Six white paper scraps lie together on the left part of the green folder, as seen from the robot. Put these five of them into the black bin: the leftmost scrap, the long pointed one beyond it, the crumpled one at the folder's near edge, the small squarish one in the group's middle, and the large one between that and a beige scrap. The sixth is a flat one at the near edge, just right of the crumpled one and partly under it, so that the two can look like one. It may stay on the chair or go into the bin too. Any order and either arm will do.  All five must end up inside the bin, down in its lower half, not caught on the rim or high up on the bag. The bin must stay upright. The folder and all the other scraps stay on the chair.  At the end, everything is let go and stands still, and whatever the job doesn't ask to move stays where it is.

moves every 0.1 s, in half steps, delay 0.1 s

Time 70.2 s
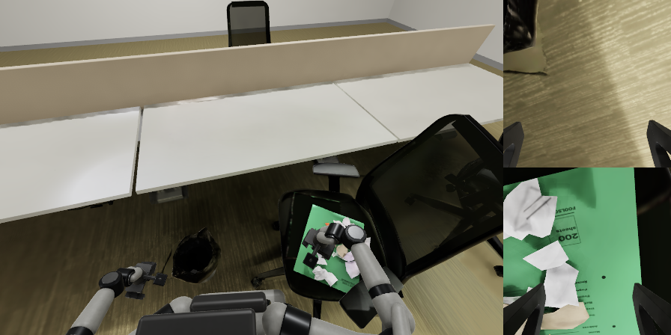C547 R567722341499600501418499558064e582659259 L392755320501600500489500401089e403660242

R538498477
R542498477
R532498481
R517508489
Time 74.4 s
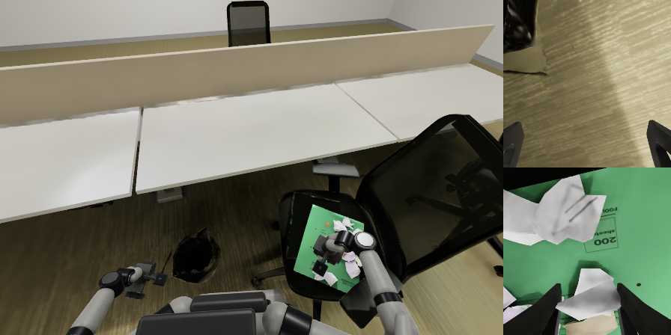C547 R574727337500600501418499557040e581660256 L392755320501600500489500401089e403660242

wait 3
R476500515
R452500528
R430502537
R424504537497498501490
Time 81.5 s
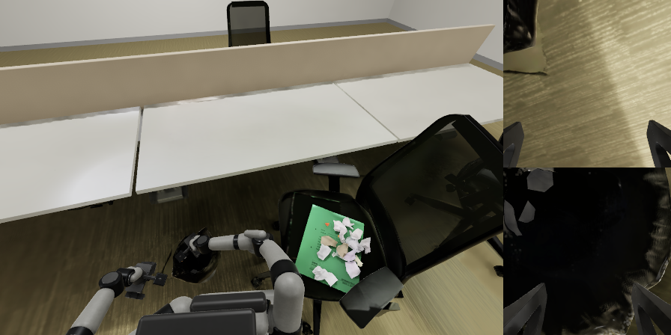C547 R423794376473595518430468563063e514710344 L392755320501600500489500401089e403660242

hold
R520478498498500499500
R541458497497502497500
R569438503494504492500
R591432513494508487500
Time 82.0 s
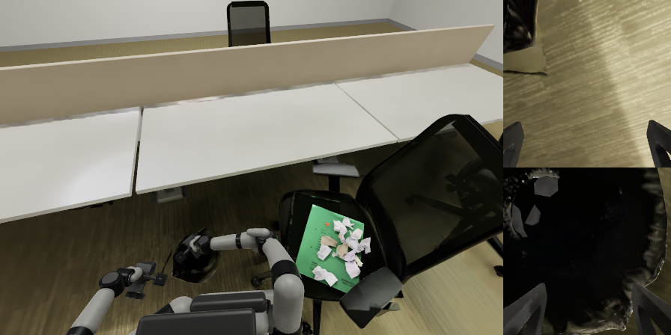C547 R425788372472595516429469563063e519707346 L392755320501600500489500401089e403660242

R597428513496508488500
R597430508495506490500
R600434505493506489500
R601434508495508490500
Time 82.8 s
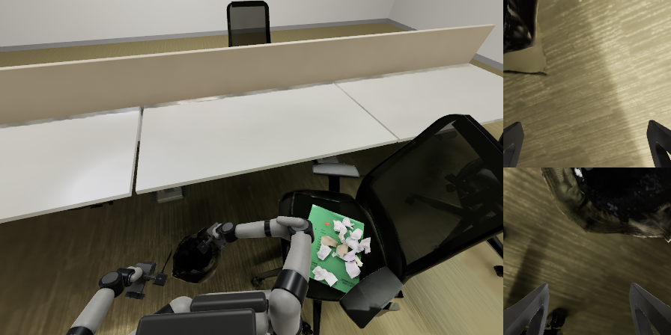C547 R461763372485598510429482569059e548682343 L392755320501600500489500401089e403660242

R588446497494504492500
R577454497496504492500
R567458496496504494500
R568458494496504494500
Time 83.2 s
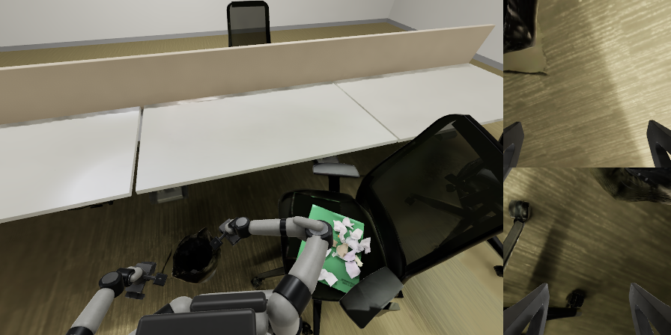C547 R477754371490599507430488571059e559672335 L392755320501600500489500401089e403660242

R572458495498504495500
R570460495498504495500
R570462493496504494495
R571462491496504494495
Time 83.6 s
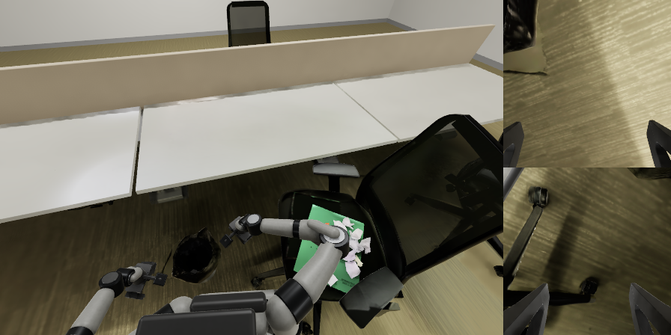C547 R490747369493600505431491572058e568666326 L392755320501600500489500401089e403660242

R569462490498504495500
R570464488
R572466487497502497500
R572468487496504494500
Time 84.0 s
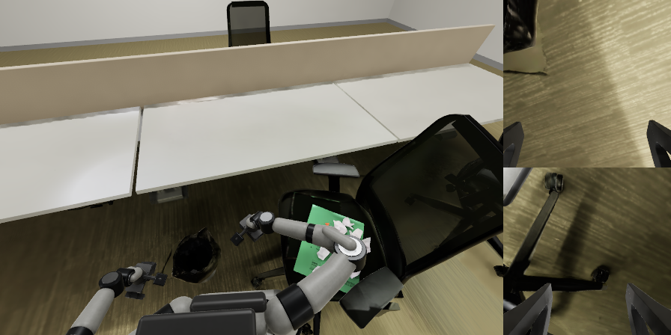C547 R503740368495600505432493573054e574661315 L392755320501600500489500401089e403660242

R572468487496504494500
R571468484495504496500
R571470484497504497500
R572472483
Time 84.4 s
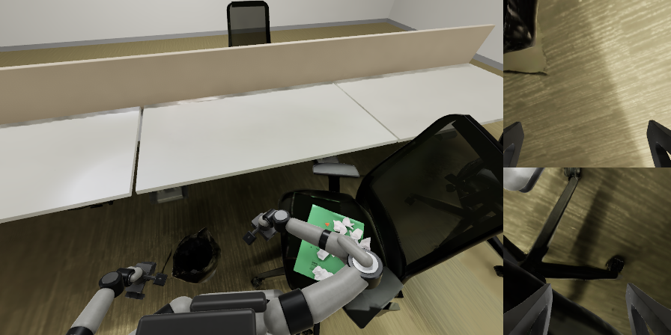C547 R518734365498600502433497574054e580658301 L392755320501600500489500401089e403660242

R572472481497504497500
R574472483497504497500
R574474483
R576474482501506498500
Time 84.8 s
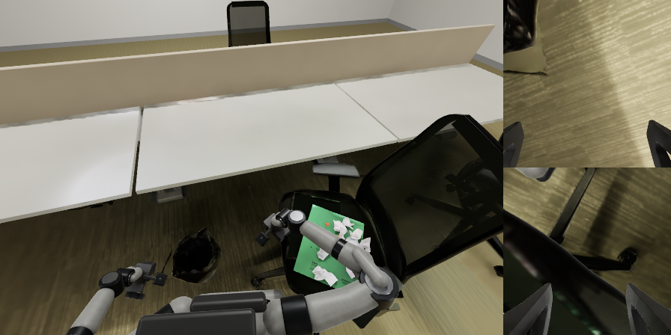C547 R529730362499600501432499574054e582656291 L392755320501600500489500401089e403660242

R576476482501508498500
R575478479
R577480480
R577480478
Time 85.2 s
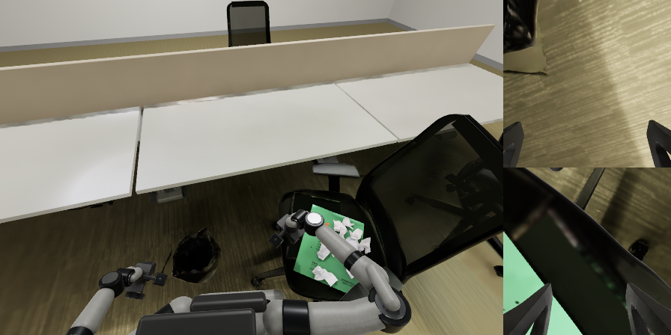C547 R543726359499600501434498575054e584656279 L392755320501600500489500401089e403660242

R576482478499506497500
R576484476499506497500
R574486475
R576490471
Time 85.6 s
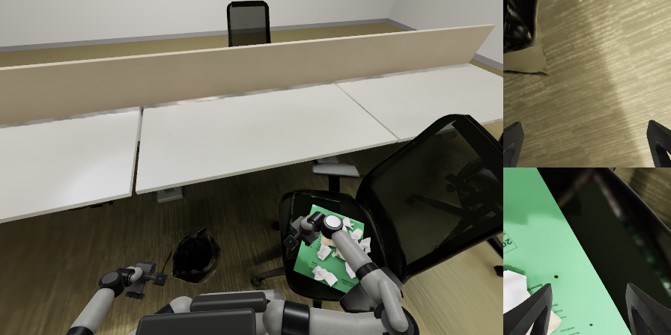C547 R557724355499600500435499576054e584657270 L392755320501600500489500401089e403660242

R574492469501504498500
R573494468
R547494480
R538496482499504497500
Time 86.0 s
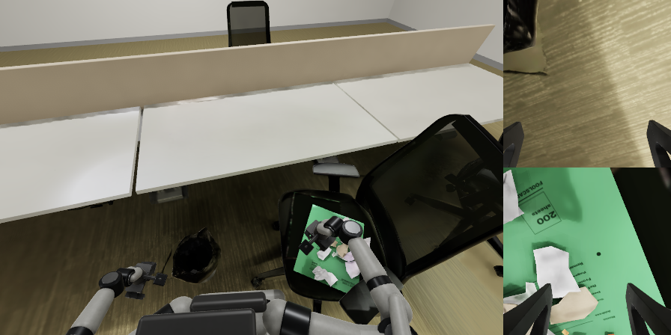C547 R570723350499600501437499577054e583658263 L392755320501600500489500401089e403660242

R539498480
R544500477
R536500481500504500500
R517508489
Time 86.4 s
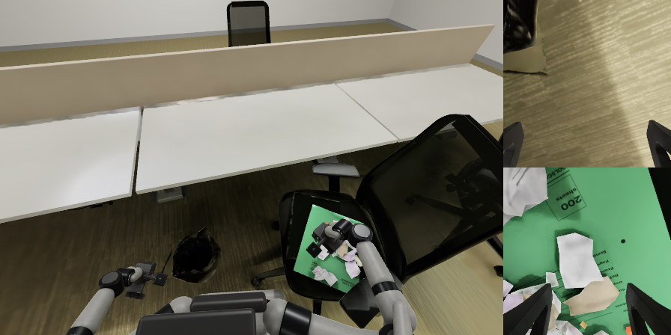C547 R576723347500600501437499578054e582658261 L392755320501600500489500401089e403660242

R508514496
R503516499
R503514499
R503514499
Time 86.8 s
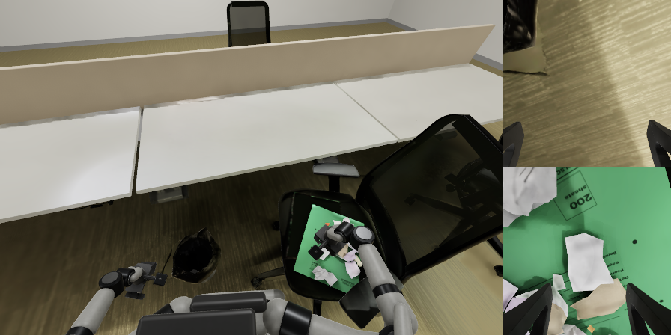C547 R578725346500600501438499578054e582658260 L392755320501600500489500401089e403660242

R501514498
R501514498
R502508501
hold
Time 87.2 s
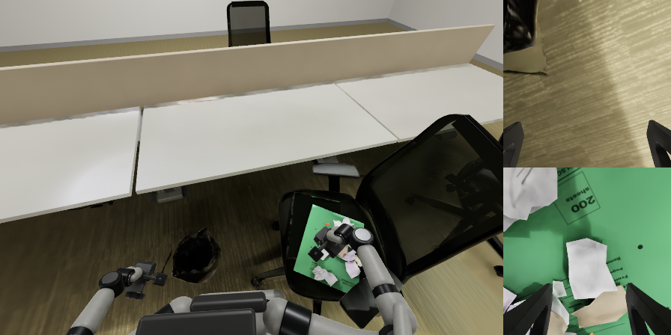C547 R578728345500600501437499578054e582659260 L392755320501600500489500401089e403660242

hold
hold
R502522501
R504544501
R501552498
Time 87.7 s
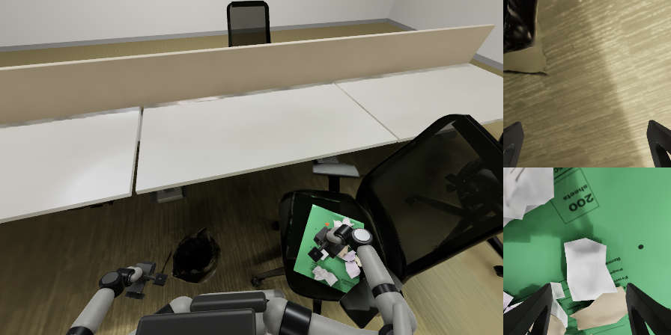C547 R578731346500600502438499578054e582659261 L392755320501600500489500401089e403660242

R500544500
R501530503
R500524500
R502512501
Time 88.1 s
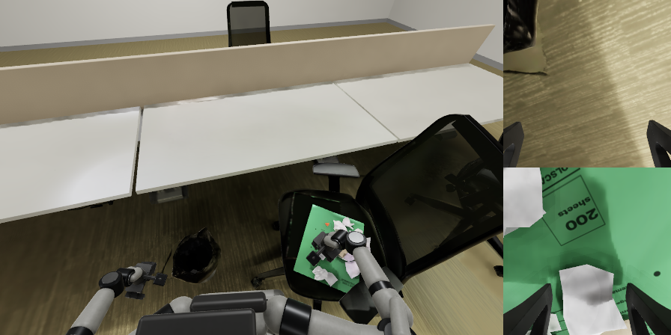C547 R578739345500600501437499578054e583659263 L392755320501600500489500401089e403660242

R502508501
R502502501501502498460
R502502501499502497460
R503500499498500499460
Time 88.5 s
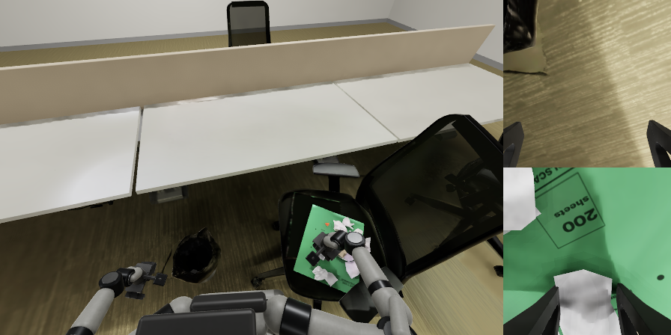C547 R578740346500600501438499579038e583659264 L392755320501600500489500401089e403660242

R503500499500500500463
R500500500500500500463
R501500498500500500463
R499474497
R500448500
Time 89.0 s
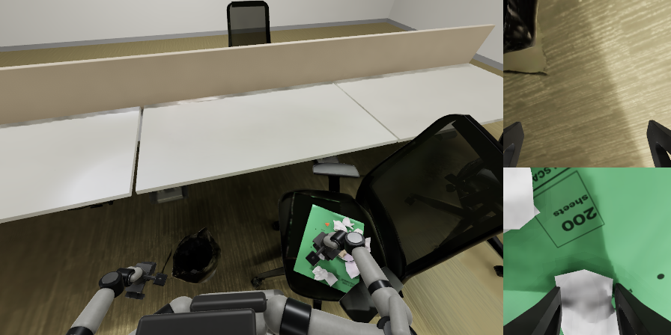C547 R578740346500600501438500579038e583659264 L392755320501600500489500401089e403660242

R501428503
R503422503
R503454499
R503482499
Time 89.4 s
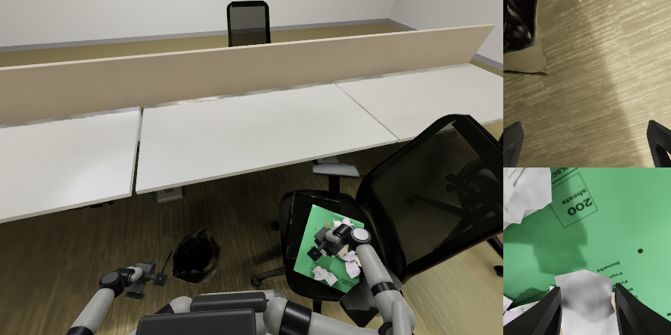C547 R578729346500600501438499578038e582658261 L392755320501600500489500401089e403660242

R503496497
R503498497
R503498497
R503498497
hold
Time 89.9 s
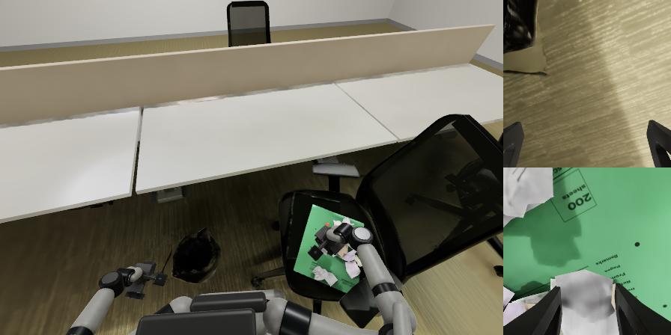C547 R578727346500600501438499578038e582658261 L392755320501600500489500401089e403660242

hold
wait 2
R479500523
R460498543500498500490
R442502556
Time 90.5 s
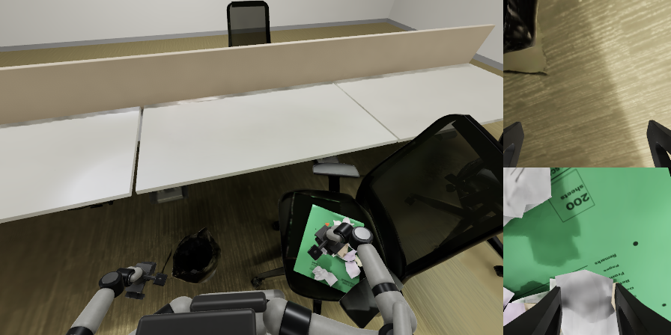C547 R577727348500600501439499579037e582658262 L392755320501600500489500401089e403660242

R440502556498494499490
R438508550498494499490
R435510547
R431510546
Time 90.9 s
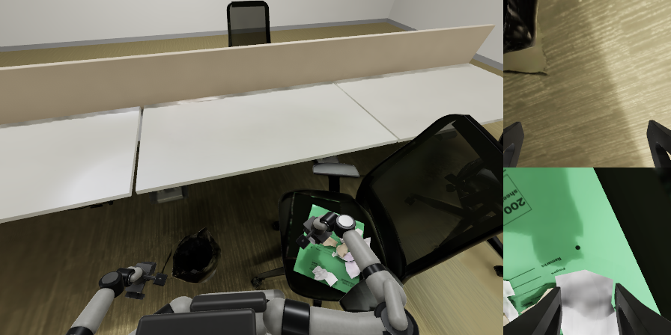C547 R567727358501600501437500578037e584657273 L392755320501600500489500401089e403660242

R427510545499494502490
R427514540499494502490
R426516538
R424516535
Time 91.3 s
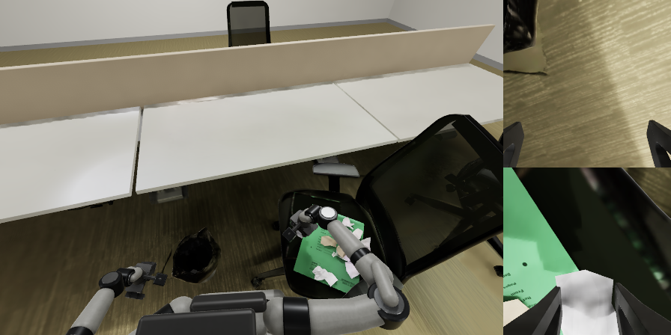C547 R555729366501600500436501577037e584657284 L392755320501600500489500401089e403660242

R421516534501494503490
R420520529501494503490
R421522527
R419522525503496503490
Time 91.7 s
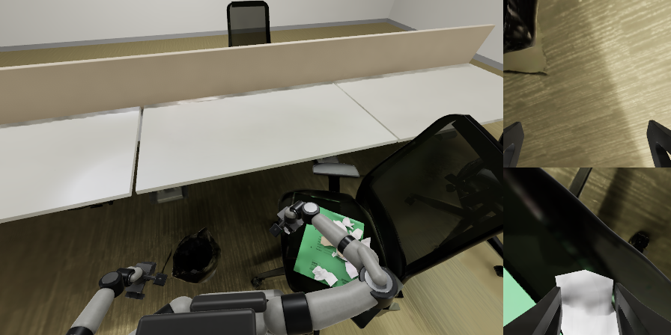C547 R542732372501600499435501576037e582658295 L392755320501600500489500401089e403660242

R417522524503494503490
R418522522503494503490
R419524520503496503490
R422526517502496505490
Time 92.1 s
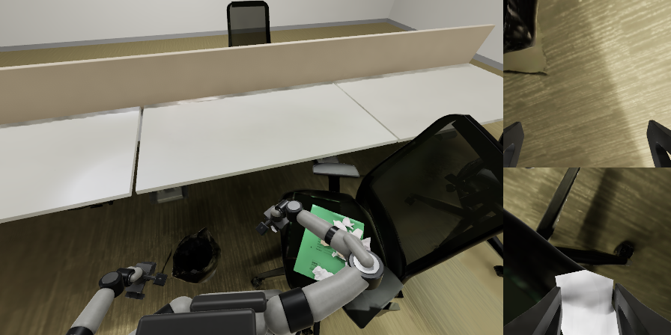C547 R526737376500600500434500575037e579660307 L392755320501600500489500401089e403660242

R420526517502496505490
R421526515504496506490
R419528514504496506490
R423528514505496504490
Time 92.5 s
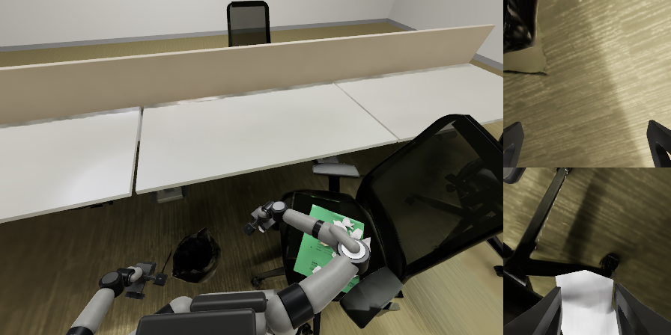C547 R513741378497600501432498573037e575662316 L392755320501600500489500401089e403660242

R423530514507496505490
R422530511506496506490e474536550
R423530509504498506490e472538550
R422532505504498508490
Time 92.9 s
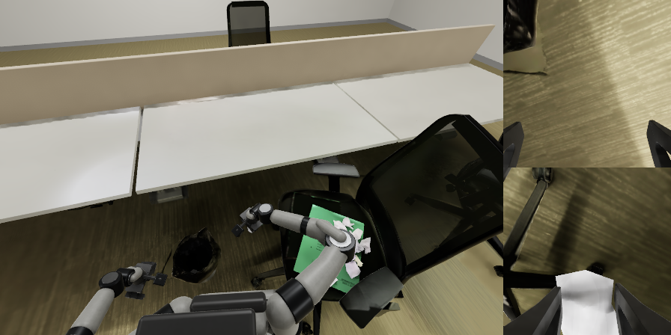C547 R498747380495600504431494572037e569668326 L392755320501600500489500401089e403660242

R420532504504496508490
R424532505504496506490
R425532503506498506490
R422534500506498506490
